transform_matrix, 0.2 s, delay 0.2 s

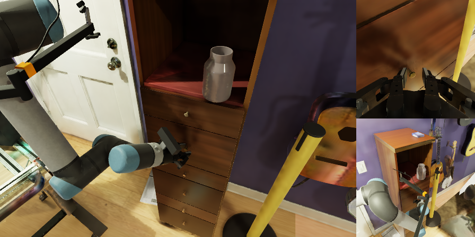R 827 -96 -209, 55 63 -55, 62 -75 -24, 29. Camera 863 -617 418, -8 74 -67, 99 10 -1
matrix: 0.565 0.617 0.547 0.827 0.209 -0.749 0.629 -0.096 0.798 -0.241 -0.552 -0.209; gripper: 0.029

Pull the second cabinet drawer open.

matrix: 0.568 0.617 0.545 0.826 0.208 -0.748 0.630 -0.096 0.797 -0.244 -0.553 -0.214
